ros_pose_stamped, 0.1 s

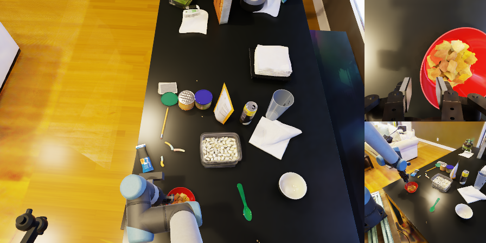R 370 119 79, 0 -28 -96, 0 -96 28, 29. Camera 199 46 1116, 46 0 -89, 0 -100 0
pose: {position: {x: 0.3696, y: 0.1193, z: 0.0785}, orientation: {x: 0.990, y: -0.002, z: 0.000, w: 0.140}}
gripper: {position: 0.0286}

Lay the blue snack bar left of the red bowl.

pose: {position: {x: 0.3704, y: 0.1230, z: 0.0895}, orientation: {x: 0.990, y: -0.002, z: 0.001, w: 0.139}}
gripper: {position: 0.0664}
